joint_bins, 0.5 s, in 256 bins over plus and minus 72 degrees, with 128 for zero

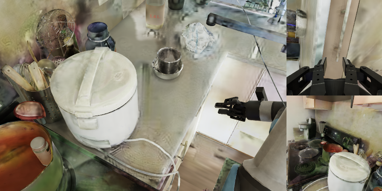R joints -280 -51 134 -159 -30 -27, 278 -437 129, 87 -3 -48, -48 -17 -86, 34. Camera 266 247 905, 32 -58 -75, -88 -48 0

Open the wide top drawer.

134 139 120 131 128 138 102
